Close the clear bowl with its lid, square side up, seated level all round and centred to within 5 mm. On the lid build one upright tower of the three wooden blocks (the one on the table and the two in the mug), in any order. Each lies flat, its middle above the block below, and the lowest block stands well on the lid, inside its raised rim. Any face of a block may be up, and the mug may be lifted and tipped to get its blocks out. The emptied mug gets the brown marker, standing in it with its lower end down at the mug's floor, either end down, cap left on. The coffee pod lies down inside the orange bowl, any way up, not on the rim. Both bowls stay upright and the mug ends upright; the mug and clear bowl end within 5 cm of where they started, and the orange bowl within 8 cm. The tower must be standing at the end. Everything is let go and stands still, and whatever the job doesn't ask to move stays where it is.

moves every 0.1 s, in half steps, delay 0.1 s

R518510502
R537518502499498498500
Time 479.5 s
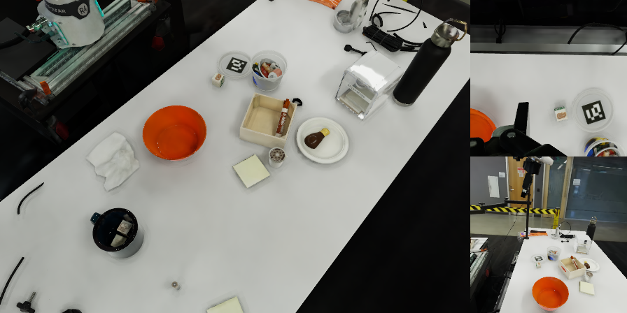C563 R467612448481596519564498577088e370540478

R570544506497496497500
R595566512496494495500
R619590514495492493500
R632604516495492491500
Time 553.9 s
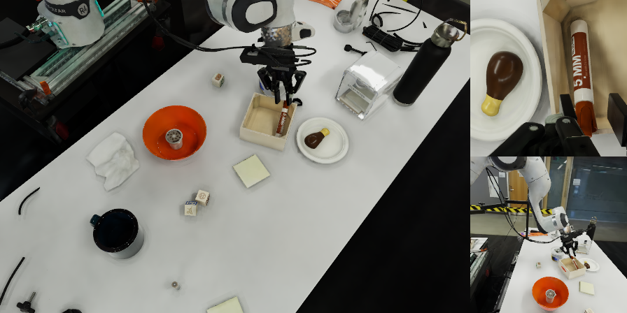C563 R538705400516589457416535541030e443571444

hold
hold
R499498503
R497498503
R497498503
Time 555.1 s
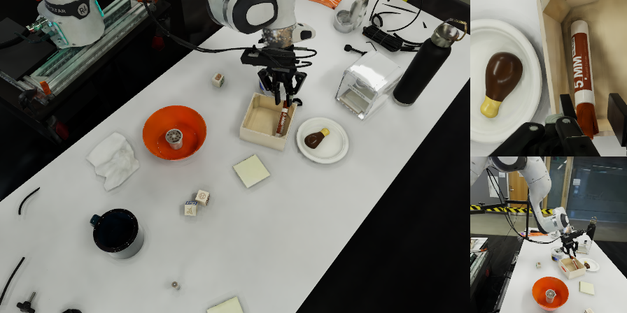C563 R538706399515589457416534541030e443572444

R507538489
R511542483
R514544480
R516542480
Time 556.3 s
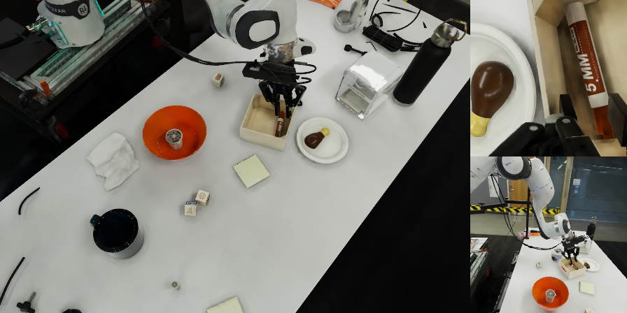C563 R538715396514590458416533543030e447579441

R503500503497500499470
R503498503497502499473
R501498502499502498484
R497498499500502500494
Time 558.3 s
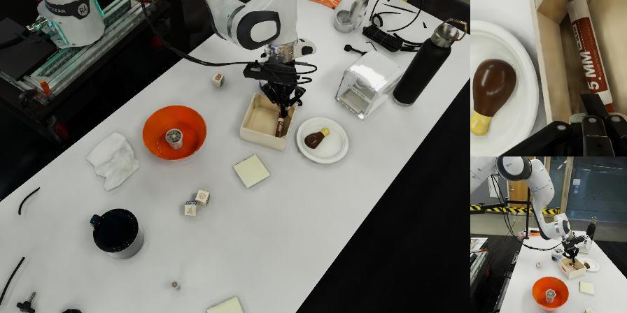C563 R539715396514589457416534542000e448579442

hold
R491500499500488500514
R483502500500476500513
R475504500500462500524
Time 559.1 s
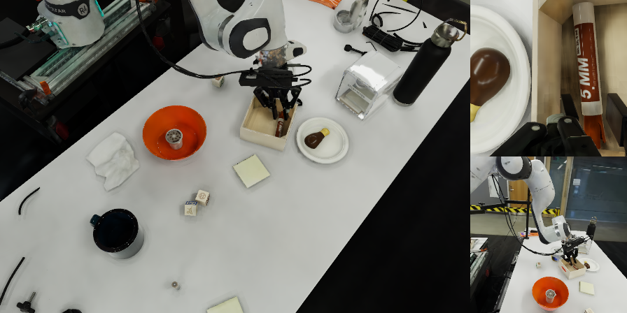C563 R537717395522589459410534527028e447579440

R497520499500488500500
R501526497500490500500
R504534494500490500500
R499530496502490512500
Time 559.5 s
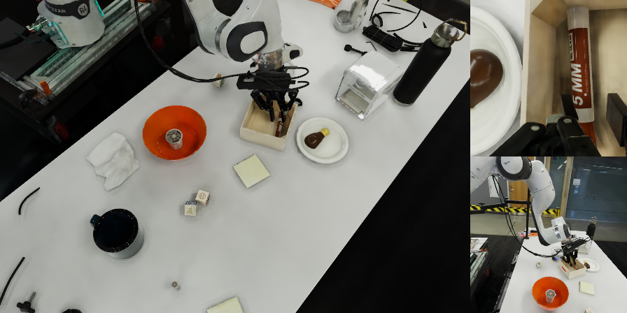C563 R535719394522589460409534525028e447580439

R494526500503492522500
R489522504505494532495
R482520508505494539495
R480524509506494536500
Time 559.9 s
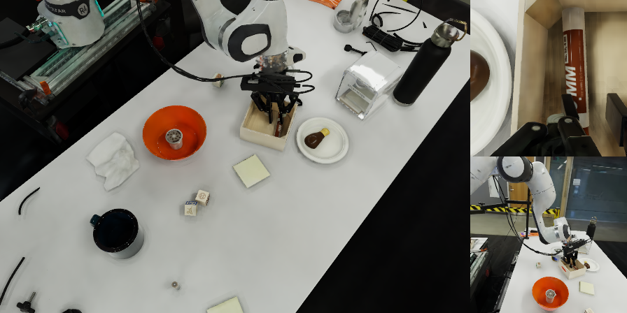C563 R534720394513591461406524524025e447581437

R482528508507496533500
R491528503505496521500
R498524501504496511500
R504520499504496505500
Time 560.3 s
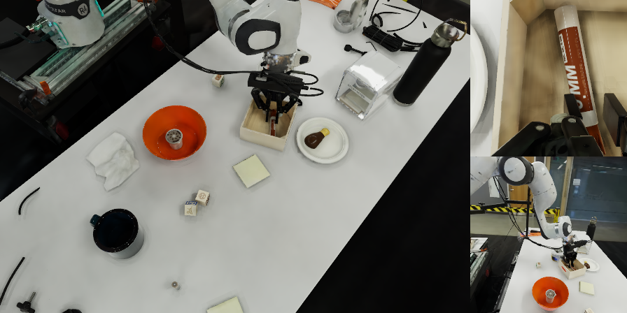C563 R531721395499593462403509524023e447582436

R504516499
R504514499503496503477
R504512499503496501477
R504512499501498502480
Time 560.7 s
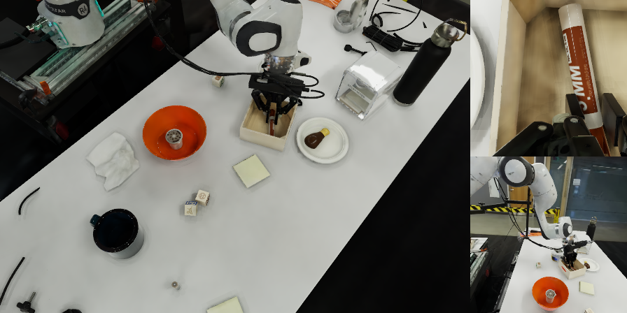C563 R531722395498593463403507523019e447583435

R502512499501498502484
R501512502501500502484
R501510502500500500484
R499510503
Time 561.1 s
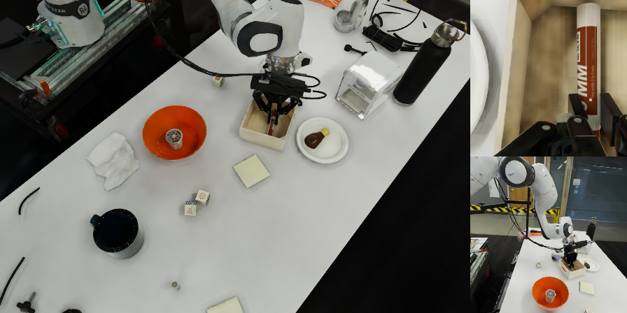C563 R531722395498593463403507522017e447583435

R497510503
R495510504
R495510504
R495510504
R495510504
R495510504
R495510504
R495510504
R495510504
R495510504
R495510504
R495510504
R495510504
R495510504
R495510504
R495510504
R495488504
R495468504
R495430504
R495394504
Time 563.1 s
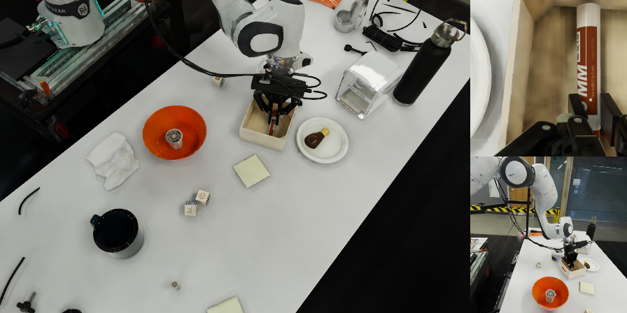C563 R532722395498593463403507522017e447583435

R479364488501514497490
R459348474500528494490
R422362451501552489490
R390384434500574487490
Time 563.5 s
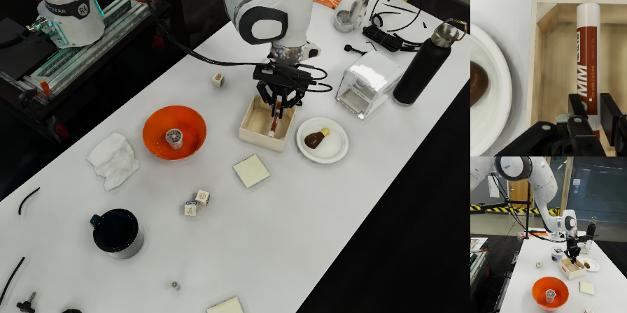C563 R532709392497594465405508531017e443577435

R371408422497598484490
R364422418493612481490
R368432419489624481490
R372436424485630480490
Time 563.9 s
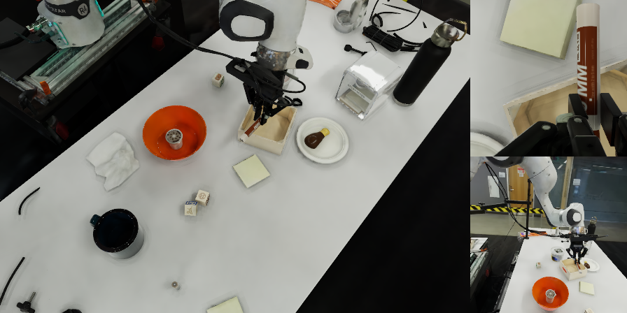C563 R517698379488594469430514570017e435568434

R380438427481634481490
R385440432477636483490
R390442434471636485490
R396444432468636488490
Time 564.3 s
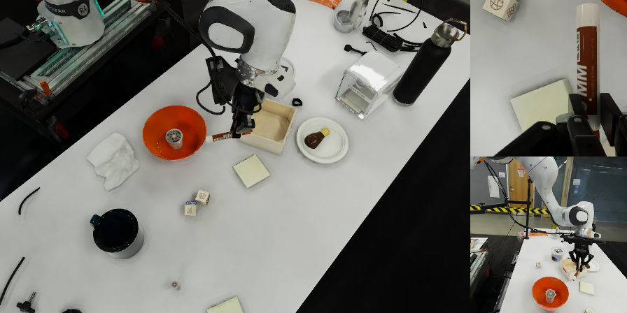C563 R501693366476594475490523597017e432565433

R402444432463636490490
R408446430459636493490
R413448431454634495490
R416452428450634496490
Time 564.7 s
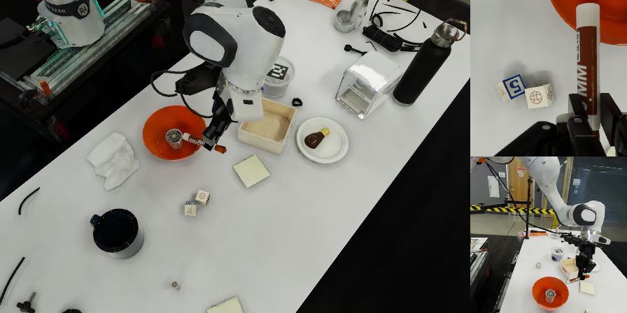C563 R486689356465592481553536577017e430565432

R417458425445632500490
R416462423444630503490
R415464419438628505490
R414464416434628506490
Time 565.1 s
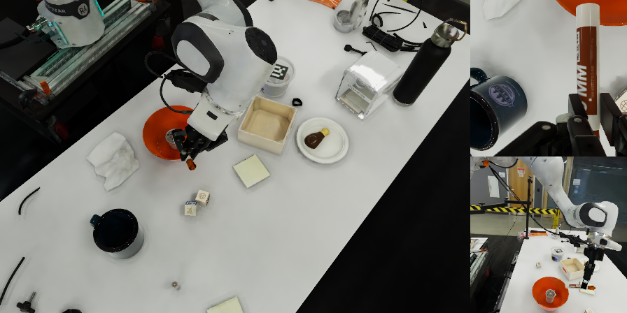C563 R473685345454588486586548519017e432567431

R410464412431626509490
R408464411427624510490
R401464405424622514490
R398464402420618515490
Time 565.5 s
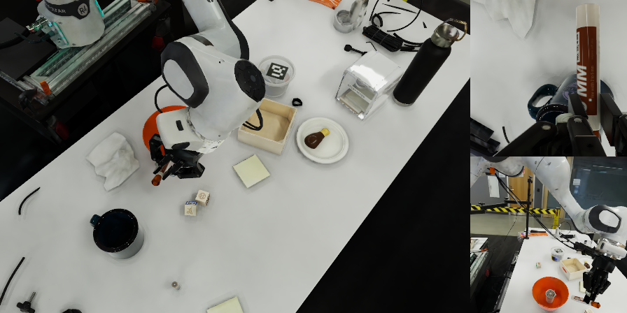C563 R458683333444582492575546452017e435573427

R394464397421610517490
R394466395421604517490
R400472399431588515490
R405478402439574515490
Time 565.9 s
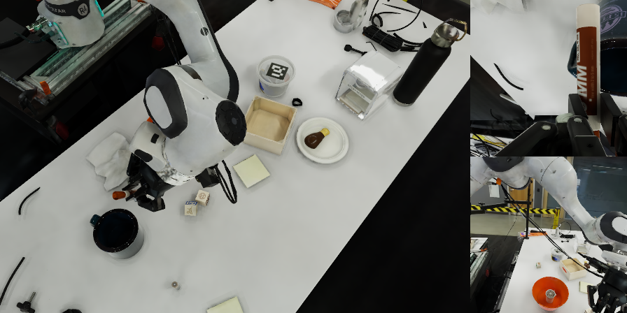C563 R443681320435576496533524409017e437582421

R426484422453554512490
R446488441465540508490
R470484464477526506490
R486476477484518503490
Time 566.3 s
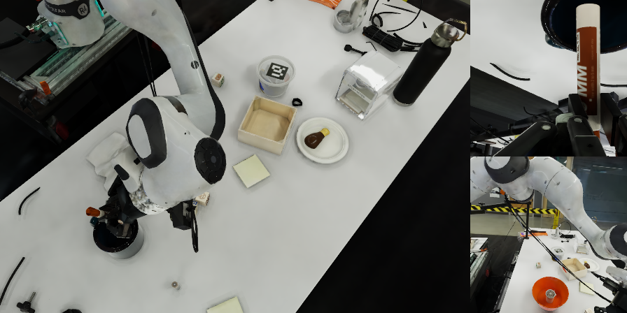C563 R432683309431572498509506401017e437591415

R493468486488512502490
R492464490490510501490
R489464491490510501490
R487466492490510501490
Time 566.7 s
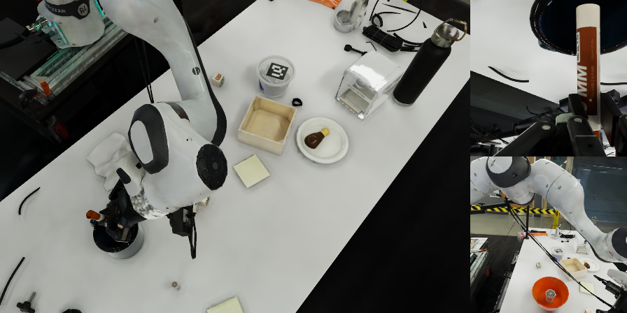C563 R432684308430571498506504400017e437594414

R489470493494508500490
R493480498
R499488503
R499496504
